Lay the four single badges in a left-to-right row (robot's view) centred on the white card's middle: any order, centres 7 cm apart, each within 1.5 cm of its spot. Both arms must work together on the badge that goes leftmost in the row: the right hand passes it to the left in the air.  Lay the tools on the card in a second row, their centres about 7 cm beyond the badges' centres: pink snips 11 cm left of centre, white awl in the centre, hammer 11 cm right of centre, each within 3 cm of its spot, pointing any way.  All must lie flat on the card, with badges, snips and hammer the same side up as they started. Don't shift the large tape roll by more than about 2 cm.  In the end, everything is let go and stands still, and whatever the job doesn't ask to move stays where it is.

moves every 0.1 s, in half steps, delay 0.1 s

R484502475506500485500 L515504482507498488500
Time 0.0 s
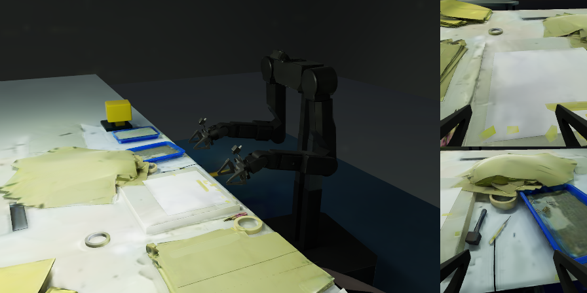C520 R461680747413538469466500594099e570675797 L500676637413536467465500594099e617674670

R465502451512500468500 L531510462512494473500
R464482446503498486500 L522492459504494484500
R465482444501498485481 L517482453504492489489
R476518450513502464481 L525494456513492477489
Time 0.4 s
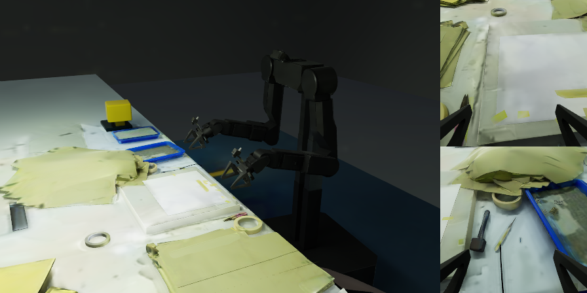C520 R456679741420552472467500594094e559675790 L505680633421552469463499593096e617674666

R458502429511500466466 L532494443512492474474
R450484417507498469476 L529488438510492474480
R456500430511500466463e394470441 L530492443510490474471
R459510432512498462477e396462447 L527494446512490474482
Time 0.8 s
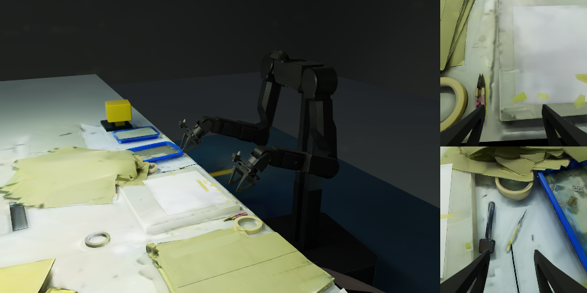C520 R450681730436574479470501595046e544673779 L513682625436572472459499591062e615672659

R473508452510496478489 L516496463507494486491
R471512453506498485500 L519500456506494485485
R478530449508498478500 L531510456512492474485
R482524457507498481500e449472477 L519502454506492483492
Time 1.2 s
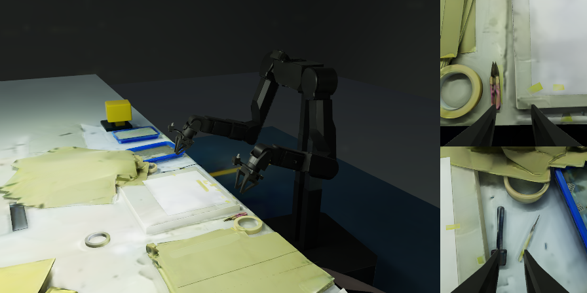C520 R444683722450585483470501595028e531668772 L518682619450583476456499590036e613670653

R481516465503498493500e461478490 L508502462505494491500e497482456
R487532478503496497500 L510518474507496488500e503482458
R488542491505500493500 L513520471503498486500
R494530493502500494500 L497520484504498495500
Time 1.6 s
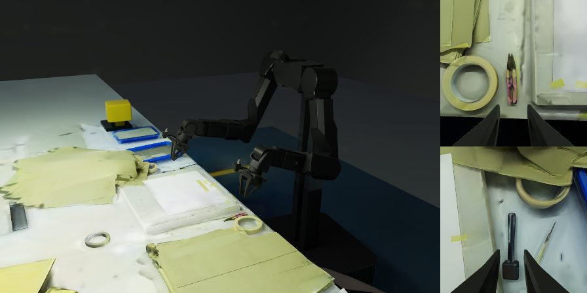C520 R440688715454588485469500595028e524664767 L521684612459588478453500588032e613667645

R493510491 L489522494
R495502490e481490510 L490522498e497492484
R495504490e481490512 L491520501501498496500e499490480
R491504501506496502500 L495516496
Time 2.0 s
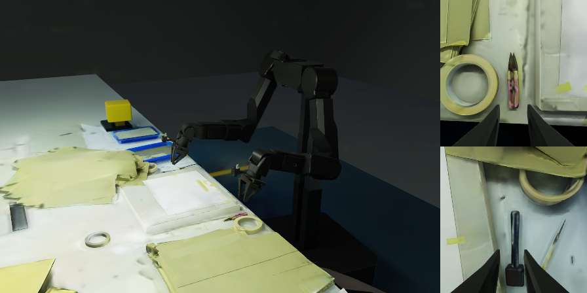C520 R441691713456588484470502595028e523664767 L520688612460589479452499588032e613666644

R490502509 L494514493
R493498506 L491514497
R492496505 L490514498e497492486
R492496505 L492508499e499492487
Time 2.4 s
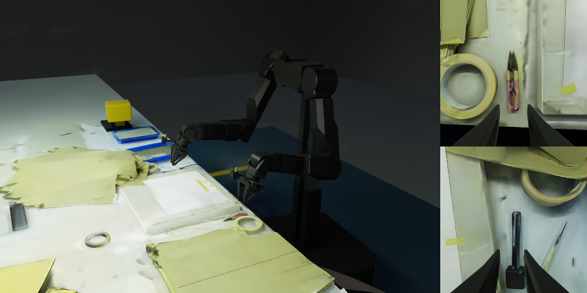C520 R440692713456588485469501595028e522663768 L520690611461590479452500588032e613665642

R492498505e484492513 L497502497
R494498504e487494512 L498498493
R495500507 L498498495
L498498495
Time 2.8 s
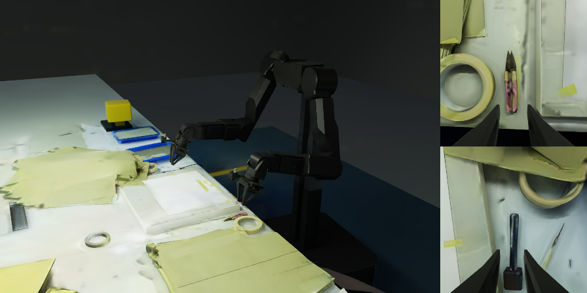C520 R440691713456588485469500595028e521662769 L519691612461590479452500588032e613665641

L498498495
L500500496
hold
hold
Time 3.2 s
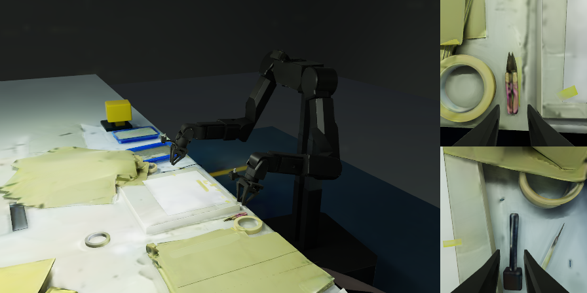C520 R440692714456588485469500595028e520662769 L519691611462590479452500588032e612664640

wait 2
R486520497 L489520494
R475534497500502500500 L481536489500496500500
R481536499 L484538492
R490536498 L489536502
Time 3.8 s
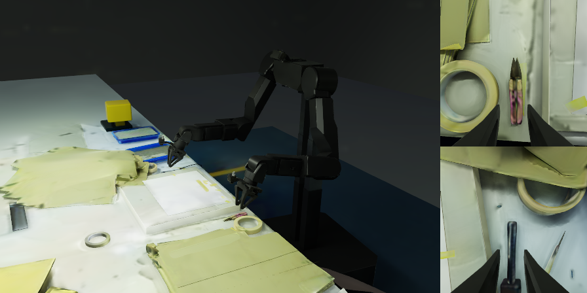C520 R436695713454588486469499595028e519661769 L517694608461589477450501587032e611664640

R495532496 L490536509
R498526495 L493534512503500499500
R500520496497504497500 L493528512
R500516496e491494501 L494522511e496500499
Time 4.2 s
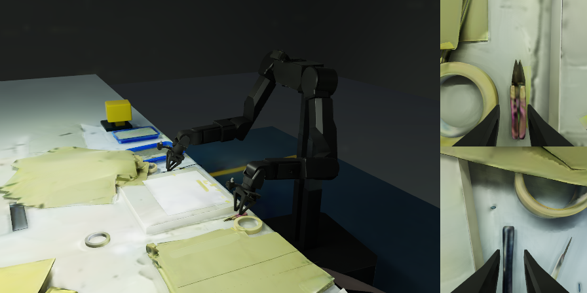C520 R434700714454588487470498595028e517660768 L516699607461589477449500586032e609665640

R503514491e490494503 L494520511e497498497
R501514496 L497520509
R499514502 L499516502
R499514502 L500514504
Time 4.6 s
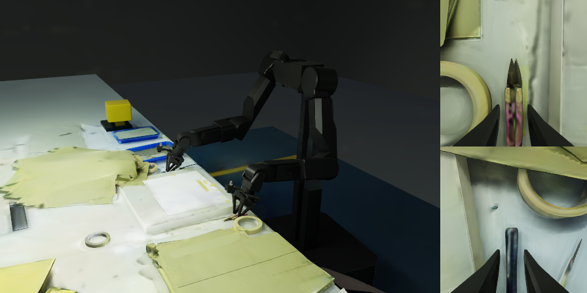C520 R434703713455588486471500596028e516659768 L515703608461589477449500586032e609665640

R500510500 L500512506
R500506500500500500478 L499510508501500498476
R503504499501500498478 L499508508501500498476
R505504498501498498491 L497504507500502500488
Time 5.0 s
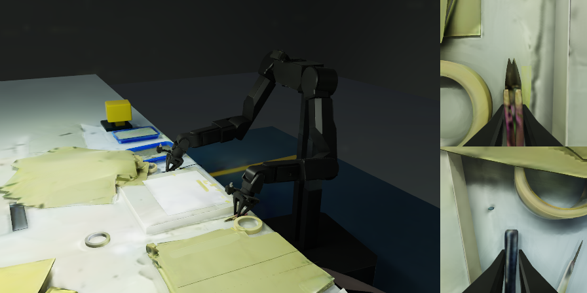C520 R434704713454588487471500596015e516659768 L515704607462589477449500586020e609665640

R503504499500498500494 L499506508501502498491
R503504499498500499494 L499506508501500498491
R504504500499500497494 L499506508500502500491
R504504501 L500504506
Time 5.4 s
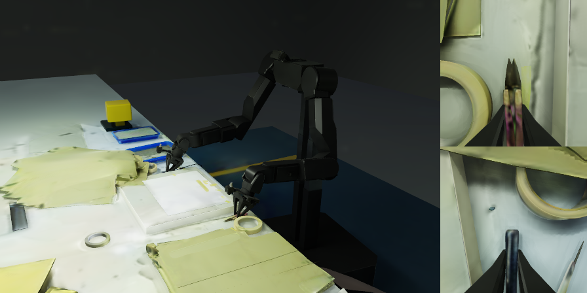C520 R434704713455588486471500596014e516659768 L515704607462589477449500586019e609665640

R502504501 L500506506
L502504505
L502504505
L500504504
L500504504
L500504504
L502504505
L500504504
L500502504
L501502503
L500502504
L500502504
L501502503
R507474503 L502478505
R511446504 L504452506
R511418498497496507490 L507426505499496504490
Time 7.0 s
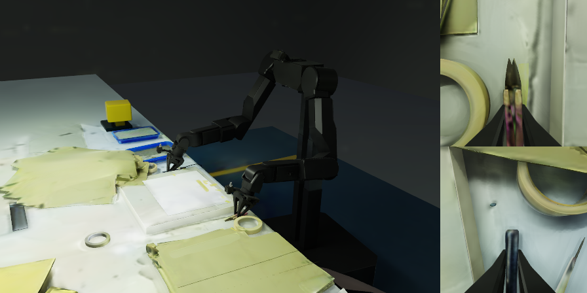C520 R436703713459590487471501596014e516659769 L516703609463591479450500587019e609665640

R507396488496492516490 L509410499496494505490
R494402459493488519490 L489424496495494507490
R485416437493484519490 L467440492495490507490
R486434435495486513490 L459450491496490505490e456490480
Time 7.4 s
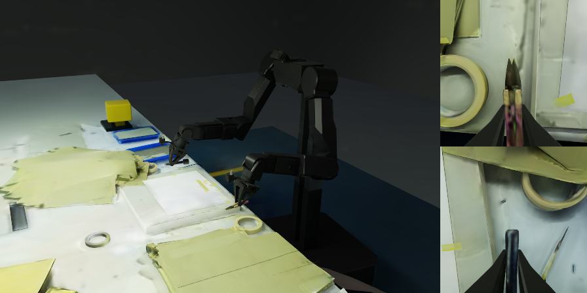C520 R438692712457589484467501594014e516660770 L516693613465591478448500585019e607665640

R484438422493484514490 L432452500497490509490e437488481
R486446412491480514490e467468469 L431464496496490505490
R488452410492480510490e465464468 L428470493497488503490
R489462445498488510490 L451476495500492504490
